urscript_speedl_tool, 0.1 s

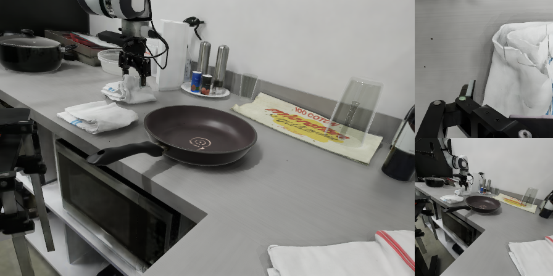R -228 276 942, 0 100 0, -79 0 61, 89. Camera 343, 6 43 90, 99 -14 0

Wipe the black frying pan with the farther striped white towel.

speedl(in_tool([-0.002, 0.006, -0.116, 0.00, 0.00, 0.00]), a=5)
rq_move(0)
